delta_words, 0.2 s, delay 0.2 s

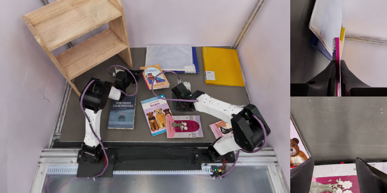R 167 901 418, 1 89 46, 100 0 -2, 59. L -59 880 670, 45 21 87, 10 -98 19, 5. Camera 954, -4 87 48, 100 4 0

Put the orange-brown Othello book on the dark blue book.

R left 14 up 29 away 55 tipaway 6 cw 13 tipleft 13 open 1 L right 1 up 14 away 4 tipaway 2 tipright 1 close 5
